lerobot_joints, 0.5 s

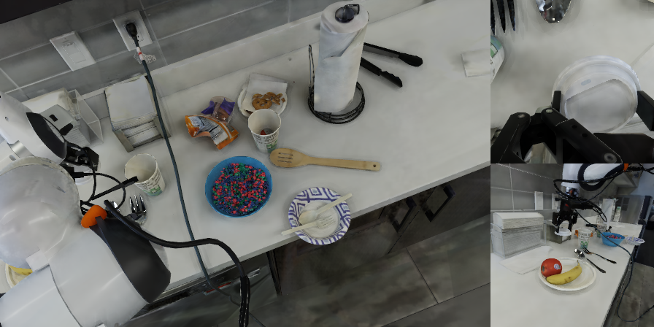R joints 18 32 7 -89 -12 129 41, 676 275 123, 15 -4 -99, 20 98 -1, 76. Camera 95 -143 954, 50 0 -87, -21 -97 -12
{"j1.pos": 17.8, "j2.pos": 32.1, "j3.pos": 7.0, "j4.pos": -89.4, "j5.pos": -12.1, "j6.pos": 128.7, "j7.pos": 40.9, "grip.pos": 86}

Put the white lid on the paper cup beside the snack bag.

{"j1.pos": 6.8, "j2.pos": 9.7, "j3.pos": 6.0, "j4.pos": -112.4, "j5.pos": -4.7, "j6.pos": 129.0, "j7.pos": 24.9, "grip.pos": 40}
